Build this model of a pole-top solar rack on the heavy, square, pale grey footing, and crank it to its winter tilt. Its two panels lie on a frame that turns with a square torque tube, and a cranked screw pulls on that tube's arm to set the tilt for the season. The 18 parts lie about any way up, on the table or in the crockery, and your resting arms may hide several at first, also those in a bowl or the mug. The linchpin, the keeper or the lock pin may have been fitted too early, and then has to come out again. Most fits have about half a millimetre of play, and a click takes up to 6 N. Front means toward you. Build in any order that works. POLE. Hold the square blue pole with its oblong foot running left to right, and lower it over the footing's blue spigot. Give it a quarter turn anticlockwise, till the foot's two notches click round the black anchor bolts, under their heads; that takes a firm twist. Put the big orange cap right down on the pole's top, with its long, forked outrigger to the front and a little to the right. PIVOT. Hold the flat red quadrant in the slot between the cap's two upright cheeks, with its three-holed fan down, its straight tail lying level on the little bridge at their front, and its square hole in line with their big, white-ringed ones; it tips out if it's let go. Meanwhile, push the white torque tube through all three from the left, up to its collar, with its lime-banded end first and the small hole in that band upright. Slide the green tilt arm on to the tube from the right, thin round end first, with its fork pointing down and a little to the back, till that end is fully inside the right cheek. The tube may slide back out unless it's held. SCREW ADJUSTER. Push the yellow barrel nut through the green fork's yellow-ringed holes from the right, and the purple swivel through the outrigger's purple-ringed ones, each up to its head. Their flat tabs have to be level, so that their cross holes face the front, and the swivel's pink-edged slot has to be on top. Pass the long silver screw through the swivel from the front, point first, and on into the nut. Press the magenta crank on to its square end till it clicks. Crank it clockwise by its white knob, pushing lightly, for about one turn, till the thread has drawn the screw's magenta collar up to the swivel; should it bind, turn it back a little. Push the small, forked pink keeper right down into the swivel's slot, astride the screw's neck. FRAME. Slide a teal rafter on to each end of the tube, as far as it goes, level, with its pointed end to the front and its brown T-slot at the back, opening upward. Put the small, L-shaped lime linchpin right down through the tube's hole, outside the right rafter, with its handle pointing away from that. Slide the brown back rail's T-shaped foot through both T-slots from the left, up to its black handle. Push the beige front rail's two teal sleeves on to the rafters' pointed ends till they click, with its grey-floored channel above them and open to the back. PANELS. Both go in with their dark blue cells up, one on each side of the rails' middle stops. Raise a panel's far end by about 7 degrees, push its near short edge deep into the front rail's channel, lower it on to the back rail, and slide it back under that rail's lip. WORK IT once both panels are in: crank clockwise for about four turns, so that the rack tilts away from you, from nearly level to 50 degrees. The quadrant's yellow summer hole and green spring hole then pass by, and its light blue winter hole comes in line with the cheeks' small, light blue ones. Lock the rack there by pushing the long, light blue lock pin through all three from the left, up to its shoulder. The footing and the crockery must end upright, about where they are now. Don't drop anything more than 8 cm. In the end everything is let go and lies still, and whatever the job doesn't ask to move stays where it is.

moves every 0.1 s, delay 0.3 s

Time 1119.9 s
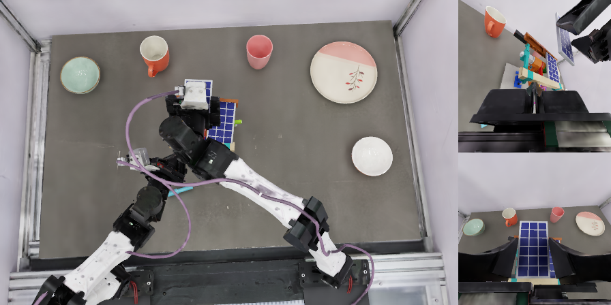C575 R477788363502527596600499498069 L467811334521515597575434494000

L504482510504500497500
L504481511504500497500
L504481511504500497500
L504481512504499497500
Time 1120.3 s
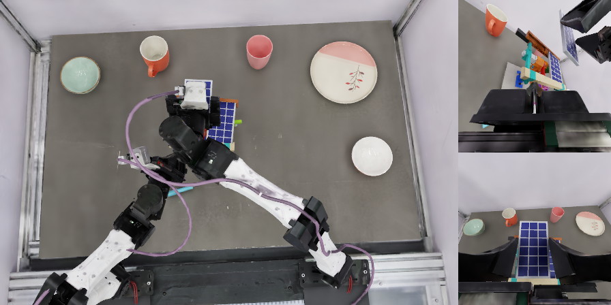C575 R477788363502527596600499498069 L467812335521517596576435495000

L505481511504500497500
L504481510504500497500
L504482509504500498500
L503483508503499498500
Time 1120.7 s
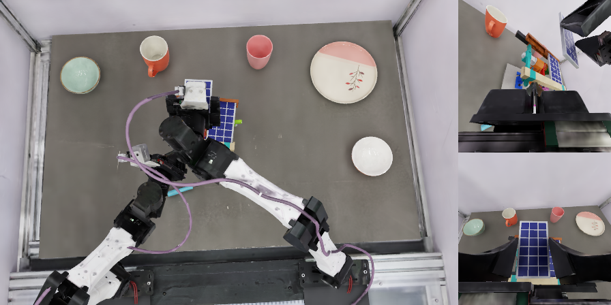C575 R477788363502527596600499498069 L467812336521516596575434495000

L503484508503499498500
L503484507503499498500
L503486507503499498500
L502487506503499498500
